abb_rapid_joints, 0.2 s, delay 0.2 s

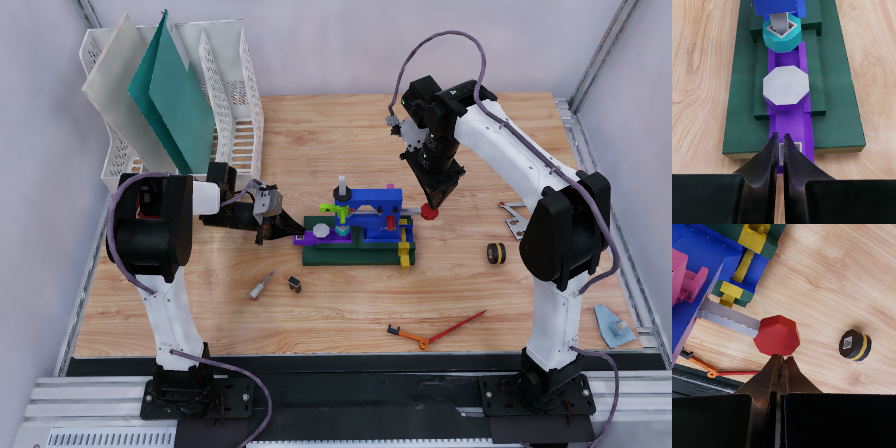R joints 27 113 108 -77 0 -2, 331 -135 154, 12 6 -99, 49 -87 0, 0. L joints -3 112 58 -22 77 84, 333 129 52, 0 -97 -22, -99 3 -12, 0. Camera -200 51 920, 53 0 -85, -1 -100 -1
T_ROB_R: MoveAbsJ [27.2,112.9,108.0,-77.0,0.0,-1.8], vmax, fine, tool0;
T_ROB_R: g_MoveTo 0.0;
T_ROB_L: MoveAbsJ [-3.2,112.4,57.9,-21.9,76.8,84.0], vmax, fine, tool0;
T_ROB_L: g_MoveTo 0.0;

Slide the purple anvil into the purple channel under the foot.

T_ROB_L: MoveAbsJ [-4.3,111.8,56.3,-17.6,76.4,80.5], vmax, fine, tool0;
